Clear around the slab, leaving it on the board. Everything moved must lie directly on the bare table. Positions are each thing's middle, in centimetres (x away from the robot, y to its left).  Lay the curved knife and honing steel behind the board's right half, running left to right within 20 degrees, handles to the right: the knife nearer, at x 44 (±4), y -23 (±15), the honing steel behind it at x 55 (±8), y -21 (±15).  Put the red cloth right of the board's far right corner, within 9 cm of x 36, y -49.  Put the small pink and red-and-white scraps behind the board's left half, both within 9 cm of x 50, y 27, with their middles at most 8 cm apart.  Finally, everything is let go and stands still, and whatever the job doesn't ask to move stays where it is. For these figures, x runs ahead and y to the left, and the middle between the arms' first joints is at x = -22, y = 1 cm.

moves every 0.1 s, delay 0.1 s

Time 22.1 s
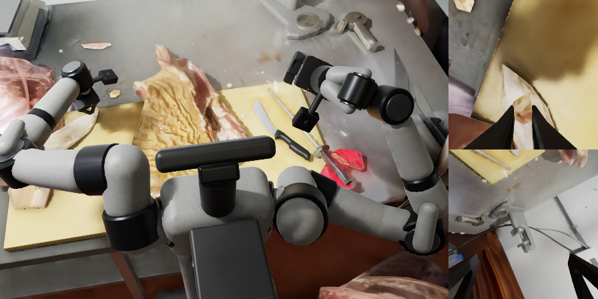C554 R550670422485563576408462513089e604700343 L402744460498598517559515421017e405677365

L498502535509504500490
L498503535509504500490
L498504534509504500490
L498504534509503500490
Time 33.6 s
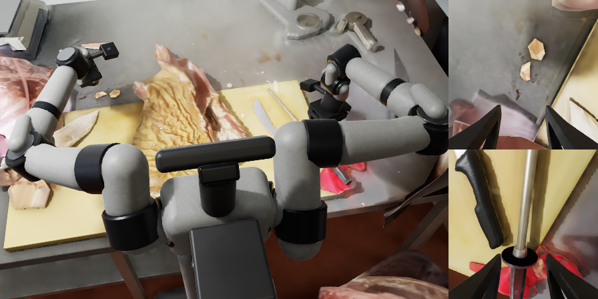C554 R571742438486599492585516551044e600660376 L402732480500591542550536422044e408679370

R496520500500505501500
R496513501500503500500
R496509501
R497509501e497500503
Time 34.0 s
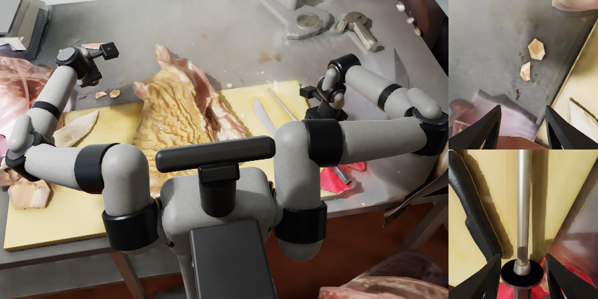C554 R570747438486599493587516547044e600662377 L402732480500591542550536422044e408679370

R498510500e497500503
R498507502
R497502507
R499504504
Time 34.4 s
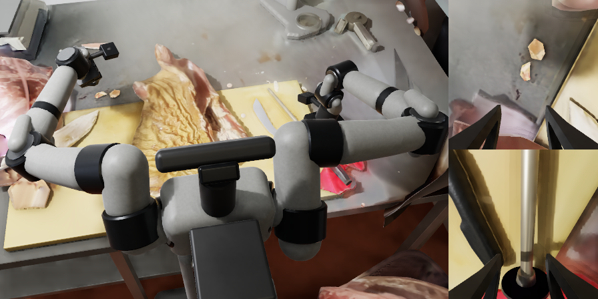C554 R569751436485598490587518546044e600663378 L402732480500591542550536422044e408679370

R499506503
R499506503
R500504502500500500460
R500502502501500500460
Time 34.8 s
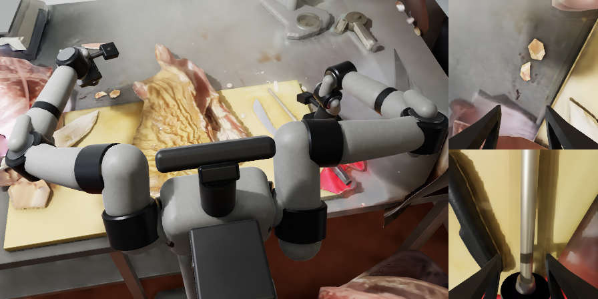C554 R568752437485598491587517546029e599664378 L402732480500591542550536422044e408679370

R501501502501500500471
R500501502500500500489
R499501502501500500489
R500501501501500500489
